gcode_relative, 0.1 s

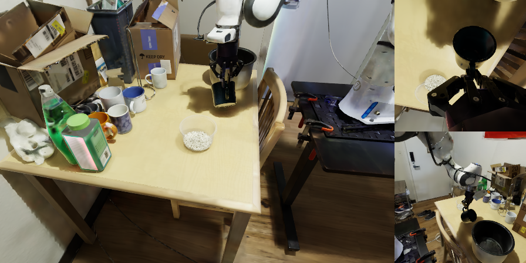R 552 24 154, -5 13 -99, -97 -26 2, 14. Camera 577 784 590, 9 -73 -68, -99 -12 0

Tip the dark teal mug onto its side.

G91 G1 X3.5 Y-10.6 Z-0.9 A4.8 B1.7 C1.2 S0.2
